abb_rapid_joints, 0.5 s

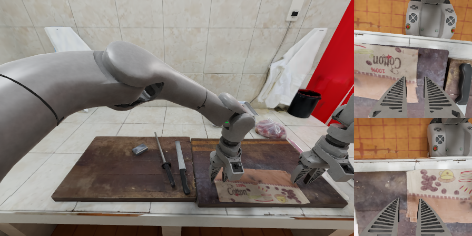R joints 80 -71 -157 -83 -66 60 7, 434 -515 75, 6 -1 -100, 6 100 0, 46. L joints -53 -12 124 -73 -17 -7 -59, 440 -154 76, 7 1 -100, -9 100 0, 45. Base. Camera 54 28 643, 84 0 -54, 0 -100 0
T_ROB_R: MoveAbsJ [79.8,-71.4,-156.8,-82.9,-65.9,60.0,6.6], vmax, fine, tool0;
T_ROB_R: g_MoveTo 46.0;
T_ROB_L: MoveAbsJ [-52.9,-12.3,124.1,-73.2,-17.0,-6.9,-59.5], vmax, fine, tool0;
T_ROB_L: g_MoveTo 45.0;
Set_base [0.0,0.0,0.0];

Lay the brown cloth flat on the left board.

T_ROB_R: MoveAbsJ [78.5,-71.3,-156.8,-82.8,-66.2,58.9,6.3], vmax, fine, tool0;
T_ROB_R: g_MoveTo 46.4;
T_ROB_L: MoveAbsJ [-50.5,-11.7,122.9,-72.9,-14.4,-6.2,-60.3], vmax, fine, tool0;
T_ROB_L: g_MoveTo 45.9;
